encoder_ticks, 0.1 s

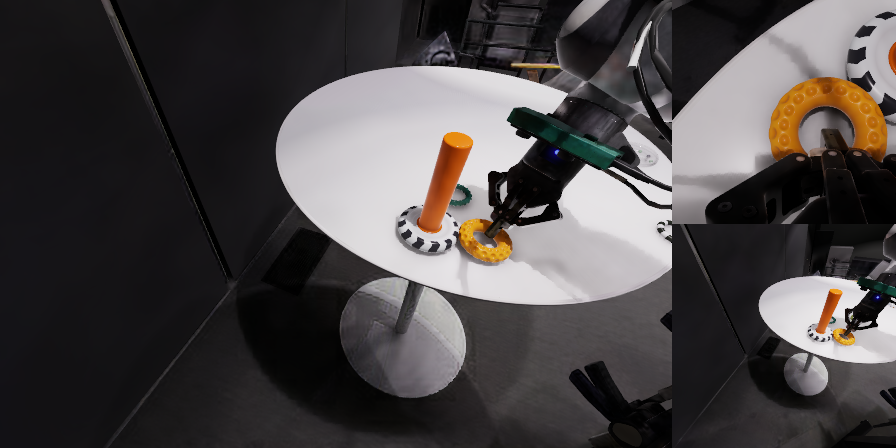R joints 0 30 3 -124 53 137 40, 515 126 29, -8 57 -82, 99 15 1, 0. Camera 294 519 431, 62 -29 -73, -42 -91 0
2044,2391,2086,642,2646,3607,2503,0

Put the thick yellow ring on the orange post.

2045,2405,2095,643,2667,3627,2495,0
